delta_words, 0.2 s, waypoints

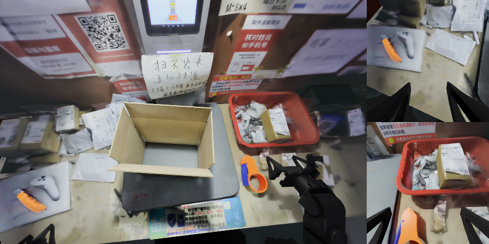R 379 527 115, -6 53 84, 100 3 5, 99. L -381 512 -100, -32 70 63, 89 0 46, 52. Camera 714, 3 90 44, 100 -3 0

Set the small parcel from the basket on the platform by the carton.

R right 31 up 12 away 61 tipnear 10 tipright 1 L right 0 open 1
